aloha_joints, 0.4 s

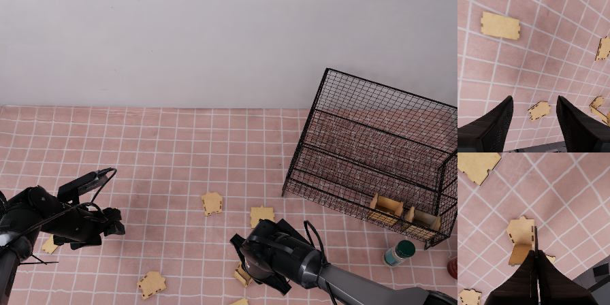R joints 50 98 -63 -2 59 97, 196 -56 86, -1 1 -100, -70 -71 0, 2. L joints 9 87 -51 -28 59 7, 268 256 105, 8 -35 -94, 26 -90 35, 50. Camera 18 8 939, 47 0 -88, 0 -100 1
[0.157, 1.524, -0.884, -0.489, 1.022, 0.125, 0.50, 0.877, 1.708, -1.106, -0.028, 1.035, 1.690, 0.02]

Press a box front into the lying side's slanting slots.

[0.339, 1.749, -0.956, -0.138, 0.864, 0.860, 0.49, 0.877, 1.732, -1.093, -0.040, 1.002, 1.703, 0.00]
